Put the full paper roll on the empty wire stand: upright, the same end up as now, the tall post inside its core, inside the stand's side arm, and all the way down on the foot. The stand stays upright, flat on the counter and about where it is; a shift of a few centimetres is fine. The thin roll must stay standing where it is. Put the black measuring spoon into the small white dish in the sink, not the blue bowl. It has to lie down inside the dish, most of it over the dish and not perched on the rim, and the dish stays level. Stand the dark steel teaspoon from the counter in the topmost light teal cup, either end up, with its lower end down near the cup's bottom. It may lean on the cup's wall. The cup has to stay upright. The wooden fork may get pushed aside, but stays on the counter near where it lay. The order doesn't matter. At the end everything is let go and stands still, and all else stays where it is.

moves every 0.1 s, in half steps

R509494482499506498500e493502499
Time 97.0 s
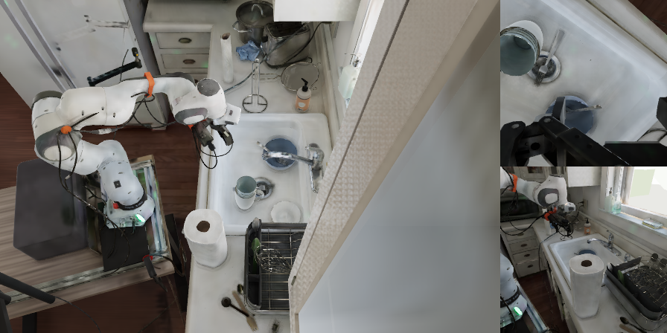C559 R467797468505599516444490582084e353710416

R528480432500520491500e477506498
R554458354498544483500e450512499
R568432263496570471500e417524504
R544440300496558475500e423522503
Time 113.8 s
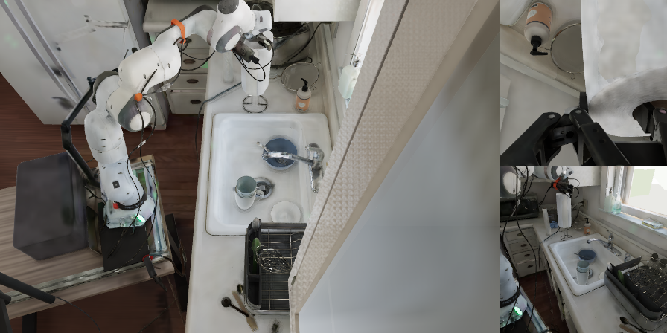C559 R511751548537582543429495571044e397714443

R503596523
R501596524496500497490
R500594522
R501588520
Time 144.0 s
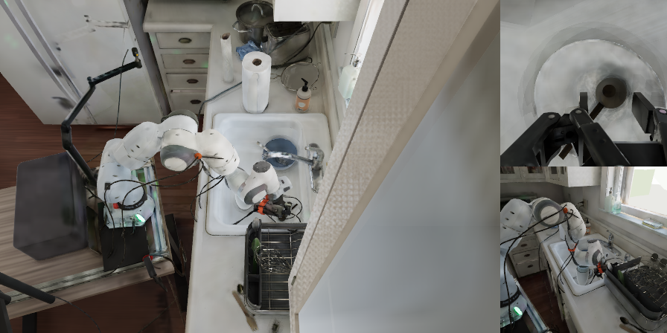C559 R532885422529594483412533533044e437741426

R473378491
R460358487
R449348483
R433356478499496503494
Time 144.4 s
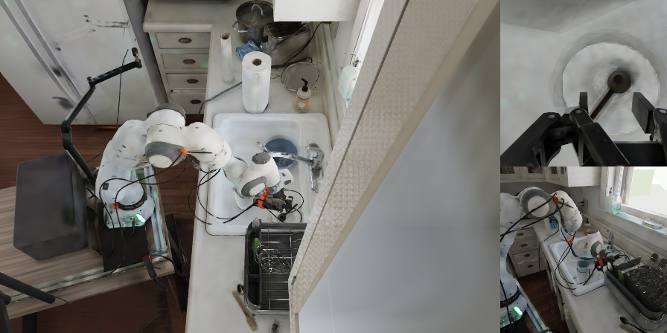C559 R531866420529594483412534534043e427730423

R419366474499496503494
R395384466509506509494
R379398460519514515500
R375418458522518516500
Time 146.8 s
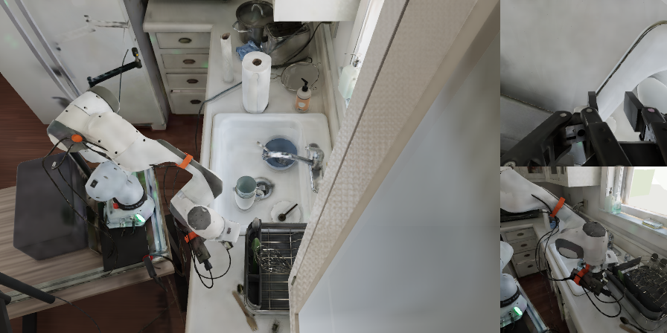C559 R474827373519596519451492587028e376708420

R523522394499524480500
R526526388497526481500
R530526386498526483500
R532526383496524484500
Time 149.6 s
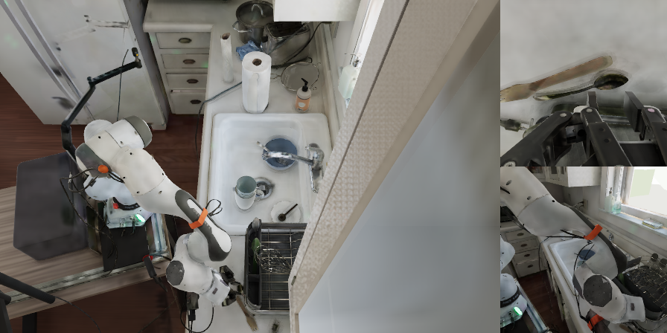C559 R485840329549587505490500599028e398715402

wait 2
R499498503
R499498503
R499498503
hold
R499498503
R499498503
hold
R507514510500500500472
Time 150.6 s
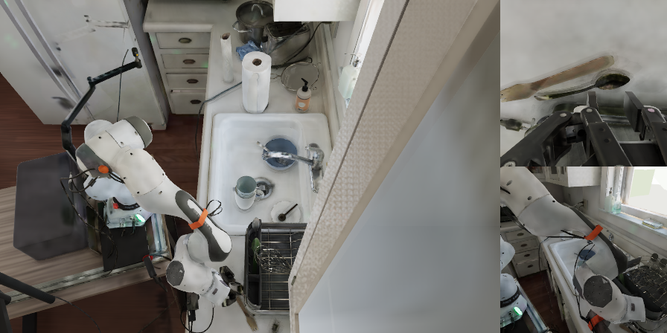C559 R485840328549587505490500599027e399716402

R515530517500500500472
R521540519500500500474
R522546518499500503484
R522546512499500503493
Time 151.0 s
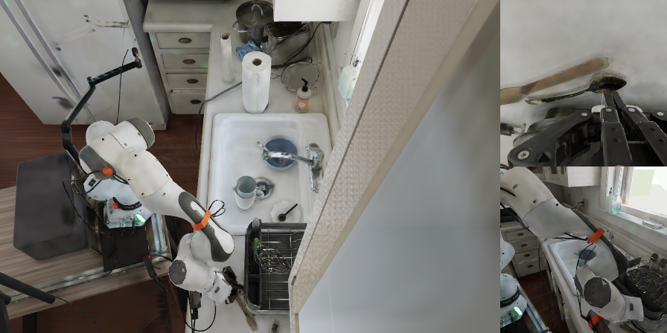C559 R487844331550586506490499599000e401717401

R522542504
R521536498
R518532495
R512528496
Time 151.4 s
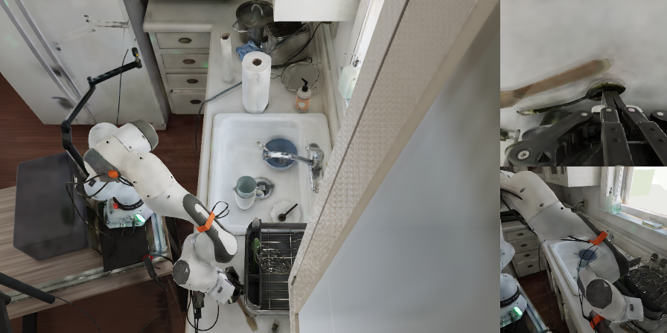C559 R489846331551586506490499600000e403718400

R506528499
R504528500
R503528501
R493528504
R482528509
R471528514
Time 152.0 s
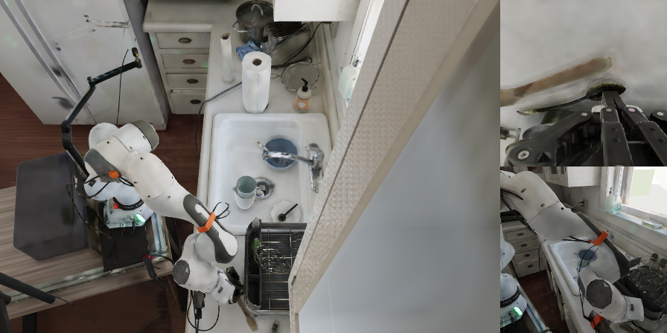C559 R490846331551586505490500600000e403718400

R460528518
R451528523
R440528528501500506500
R433528532501500506500
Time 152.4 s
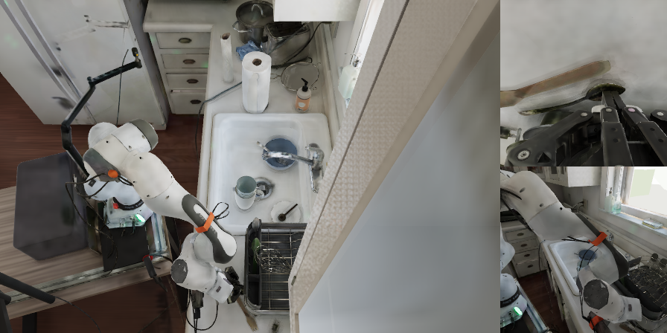C559 R489846331552585504491501600000e402718400

R428528534502498508500
R425528538502498508500
R428526539504498507500
R447514532
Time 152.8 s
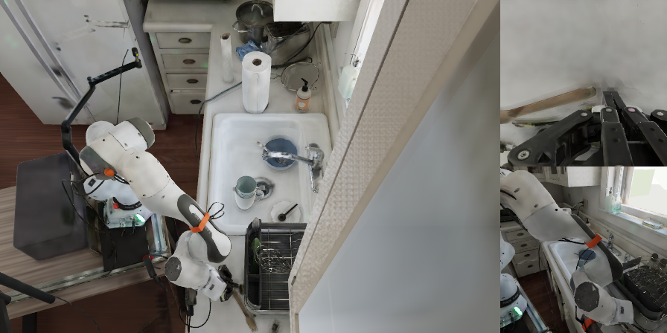C559 R482849333551586504490501600000e400717401

R460508527
R467508523
R470508520
R471488519
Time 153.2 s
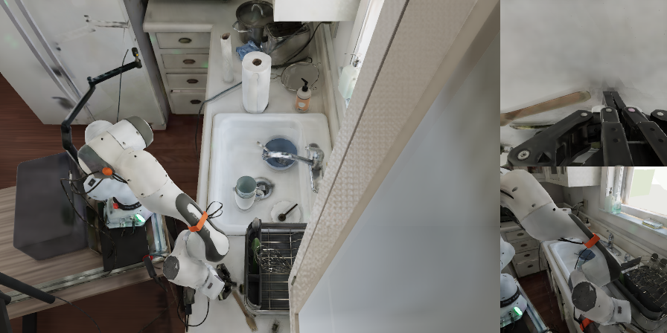C559 R481849334550586505490500600000e399716402

R471466519
R472460516501508506514
R479456511503520510505
R487456509503534514511
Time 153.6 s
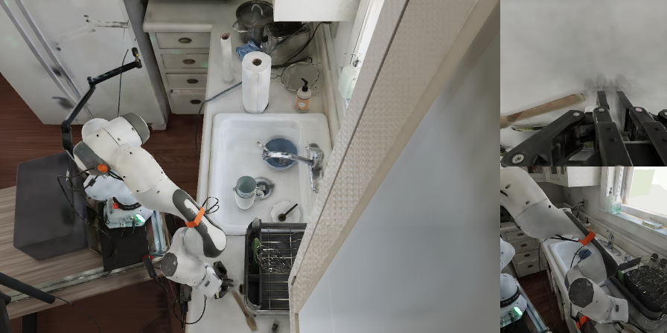C559 R477846335547588503494500600009e396714404

R491462509505542518500
R493466513504548521515
R493470513504550521509
R492470511504552521515
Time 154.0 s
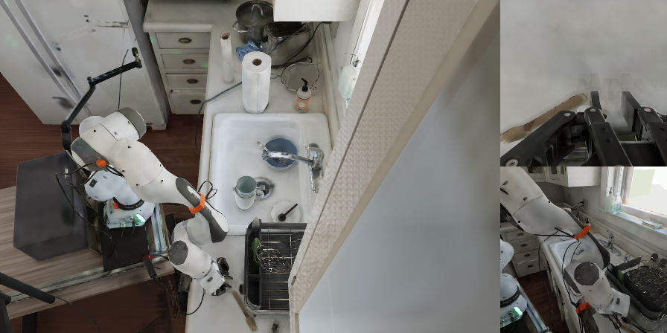C559 R476844335537593495515499599024e394713407

R491472509505554520508
R493472508504556516511
R494474505502556513505
R495476507499556503506
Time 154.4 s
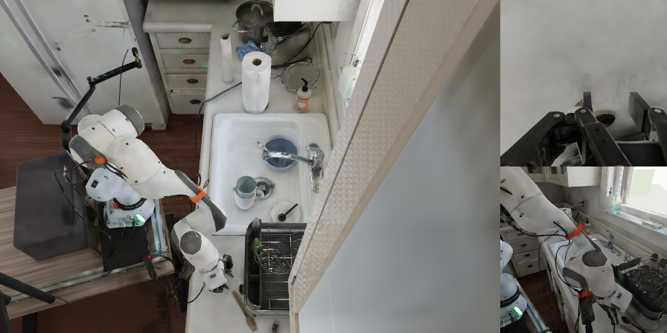C559 R476842336526596489540500592037e393712408

R496478506496558497500
R495480507495558494500
R496482509494558492500
R496482509495558489500
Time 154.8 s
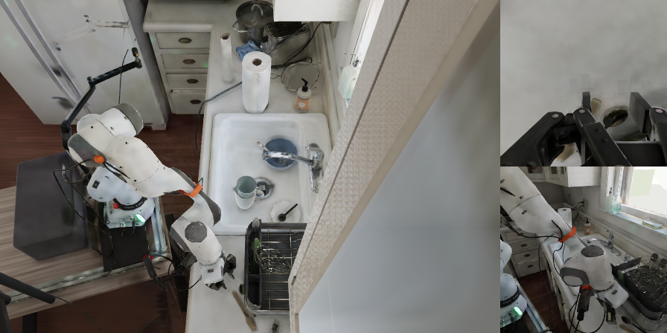C559 R475842335523595479563502578039e392712409

R498482510495558489500
R497480508495558489506
R499480507495558489506
R499480507495542491500
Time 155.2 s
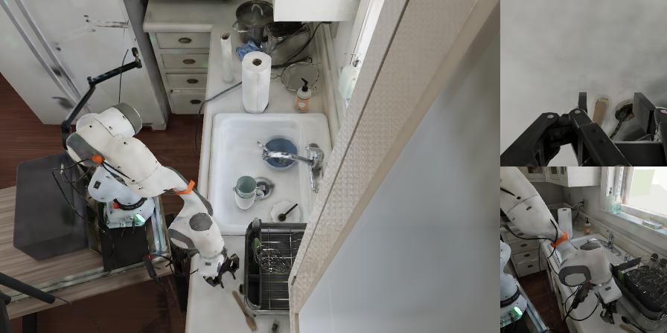C559 R475841336519594470581502559045e391711409

R499482507498526492500
R498484505500514496500
R497484504498508496500
R497486504499506498500
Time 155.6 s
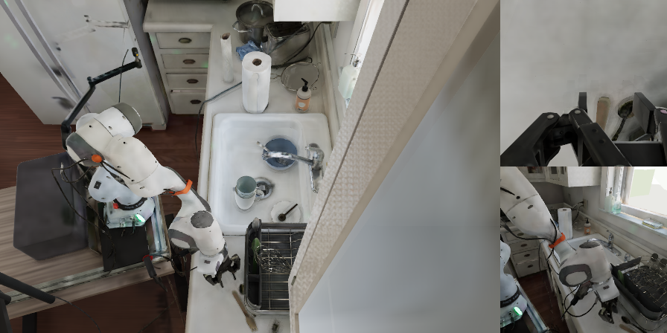C559 R475841336519593469585501553045e391711410

R498486505
R498486505
R496490506
R496494504
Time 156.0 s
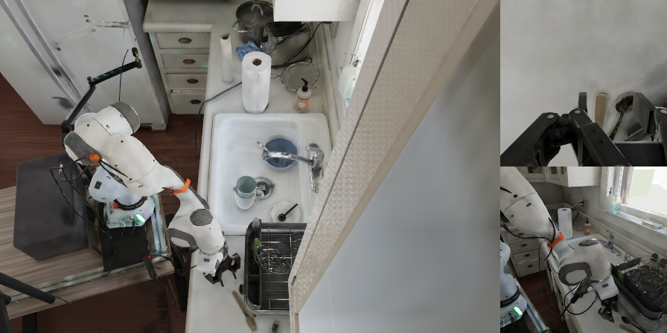C559 R476839336520593468586500552045e390711410

R495500503
hold
hold
hold
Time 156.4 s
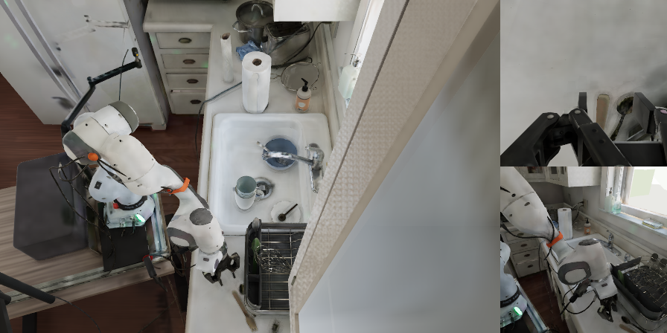C559 R475839337519593468586500551045e389711410

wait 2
R503502496500492500500
R506502495501482502500
R509504491504468503500
R510504488504456504500
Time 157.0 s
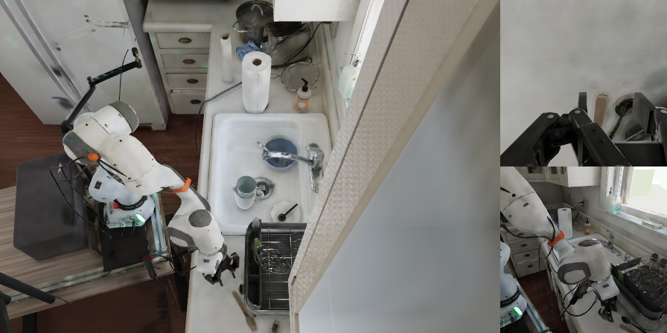C559 R475839336520594471581500558045e389711410

R512506485504448504500
R512508480504444504500
R514510475504444504500
R517512471504444507500
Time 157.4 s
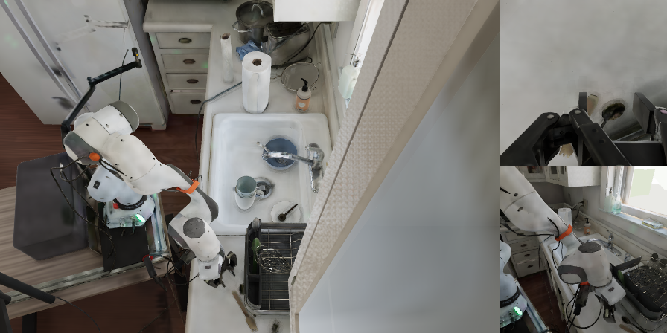C559 R475839336525595480564499577045e390711410

R522514469500444500500
R526516467497444495500
R526518467495446487505
R525520465494446483505
